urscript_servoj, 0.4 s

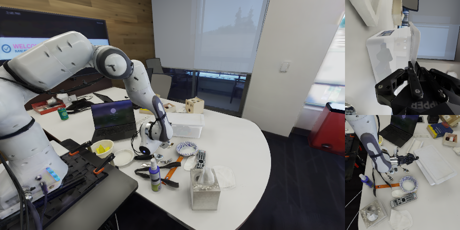R joints -25 62 2 -109 145 103 -89, 678 -141 124, 98 18 -8, 8 3 100, 11. Camera -55 -627 654, 75 47 -46, 52 -85 -2
servoj([-0.4423, 1.0908, 0.0334, -1.8953, 2.5371, 1.7991, -1.5534])
rq_move(224)

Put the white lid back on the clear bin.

servoj([-0.4421, 1.0976, 0.0342, -1.8857, 2.5354, 1.8235, -1.5454])
rq_move(254)
